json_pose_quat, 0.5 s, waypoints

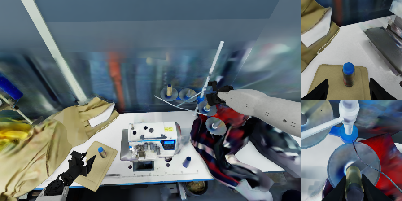R 762 -315 302, 53 -2 -85, 15 -98 11, 21. L 462 388 193, 85 -32 -41, -36 -93 0, 55. Base. Camera 157 60 1001, 66 0 -75, 0 -100 0
{"right": {"position": [0.762, -0.315, 0.302], "rotation": [0.033, 0.957, 0.087, 0.274], "gripper": 0.021}, "left": {"position": [0.462, 0.388, 0.193], "rotation": [0.099, 0.827, -0.151, 0.532], "gripper": 0.055}, "base": [0.000, 0.000, 0.000]}

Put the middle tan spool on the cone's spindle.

{"right": {"position": [0.765, -0.315, 0.285], "rotation": [0.034, 0.958, 0.086, 0.272], "gripper": 0.009}, "left": {"rotation": [0.098, 0.827, -0.151, 0.532], "gripper": 0.056}, "base": [0.000, 0.000, 0.001]}
